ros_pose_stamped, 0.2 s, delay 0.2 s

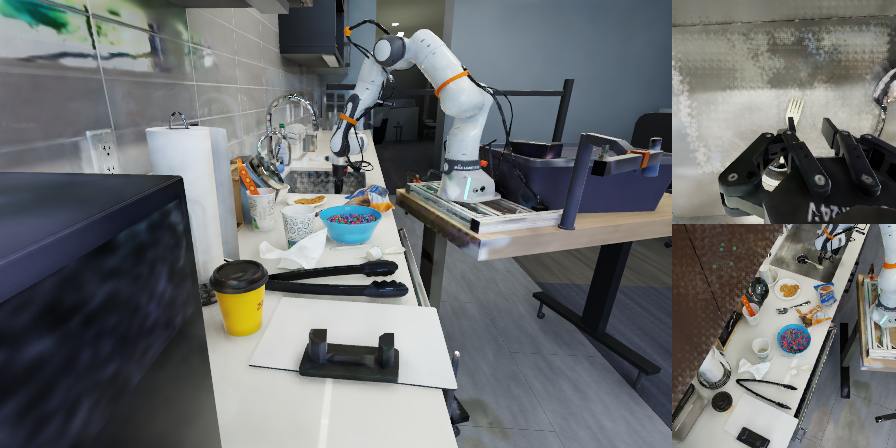R 320 -465 -87, 3 0 -100, 38 92 1, 40. Camera 750 1113 380, -24 -91 -34, -97 25 1
pose: {position: {x: 0.3203, y: -0.4654, z: -0.0868}, orientation: {x: 0.195, y: 0.981, z: 0.003, w: 0.015}}
gripper: {position: 0.0403}

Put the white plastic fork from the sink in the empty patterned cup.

pose: {position: {x: 0.3265, y: -0.4757, z: -0.1007}, orientation: {x: 0.239, y: 0.970, z: -0.008, w: 0.042}}
gripper: {position: 0.0404}
